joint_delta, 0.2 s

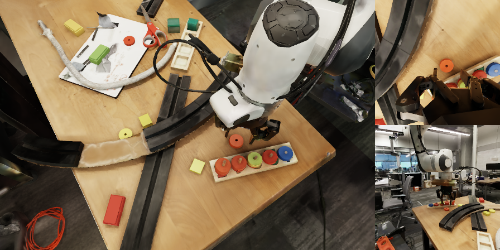R joints 4 20 9 -132 -7 152 -9, 514 124 46, 0 -1 -100, -47 88 -1, 53. Camera 781 219 606, -31 -33 -89, -71 70 -1

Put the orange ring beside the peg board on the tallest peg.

R484496513492504505482500
